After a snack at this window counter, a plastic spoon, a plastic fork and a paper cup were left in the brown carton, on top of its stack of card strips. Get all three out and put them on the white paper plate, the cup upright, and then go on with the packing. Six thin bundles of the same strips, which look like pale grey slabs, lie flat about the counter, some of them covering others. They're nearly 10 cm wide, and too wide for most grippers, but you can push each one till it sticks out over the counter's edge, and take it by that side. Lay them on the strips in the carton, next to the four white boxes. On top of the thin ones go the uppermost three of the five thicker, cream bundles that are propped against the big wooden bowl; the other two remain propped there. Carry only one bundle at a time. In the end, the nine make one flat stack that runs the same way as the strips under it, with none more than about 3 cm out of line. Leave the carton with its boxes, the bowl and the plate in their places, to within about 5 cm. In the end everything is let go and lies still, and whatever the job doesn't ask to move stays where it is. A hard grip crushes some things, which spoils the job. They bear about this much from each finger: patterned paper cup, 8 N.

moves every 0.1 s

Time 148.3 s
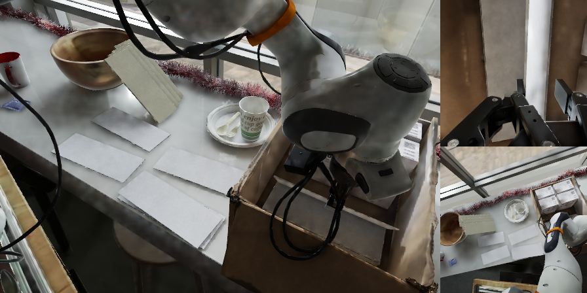C543 R569627351510597521549477584040e459505331

R498514487
R498517487500499500500
R498519488499499500500
R500520490498500501500
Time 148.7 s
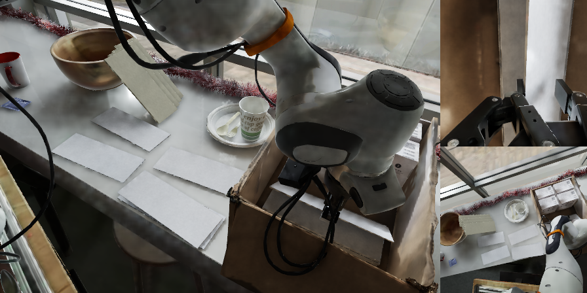C543 R566631347509597520549478584040e459506330

R501521491497500501500
R503521492497500501500
R504521493496500501500
R503517490496500501500
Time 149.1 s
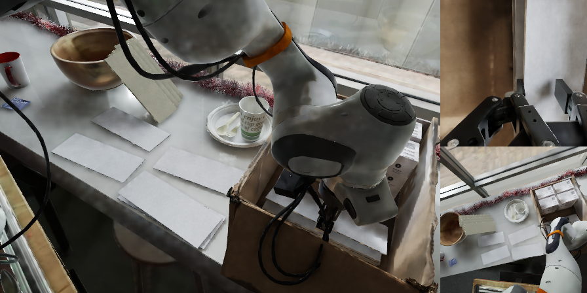C543 R564636345507598518550481585040e460507331

R501512486496499501500
R503488487496500500500
R503467489497499500500
R503443493
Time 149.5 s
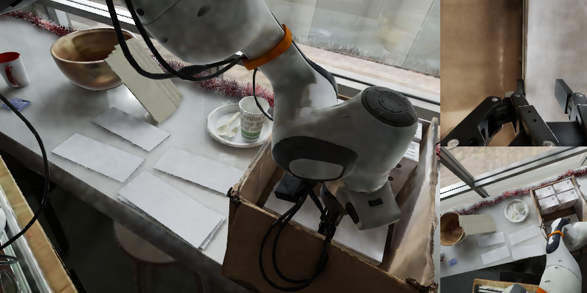C543 R565634341508598516550482585040e459506331

R499425497
R495416499
R491414500499500503500
R482419504499501504500
